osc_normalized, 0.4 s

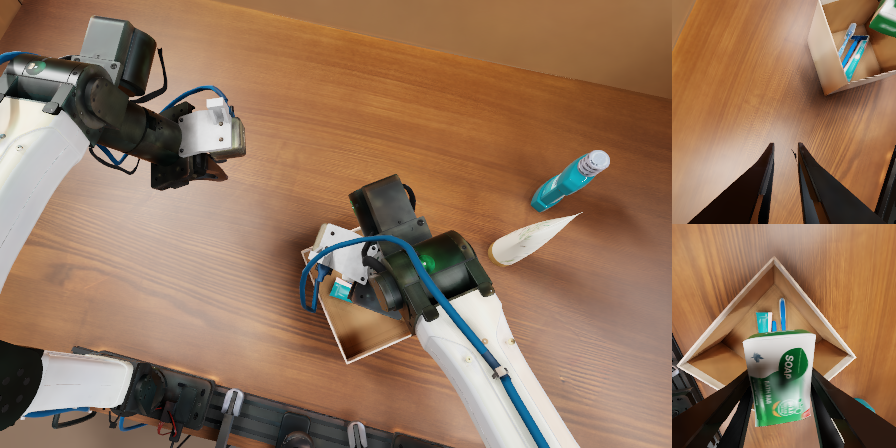R 253 -56 153, 13 13 -98, 99 -11 11, 54. L 337 201 190, 17 -44 -88, -93 -37 0, 24. Camera 145 -21 763, 26 6 -96, 25 -97 0

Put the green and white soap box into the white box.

[-0.032, -0.003, -0.369, -0.032, 0.038, 0.004, 0.74, -0.002, 0.000, -0.002, 0.000, 0.000, 0.000, 0.48]
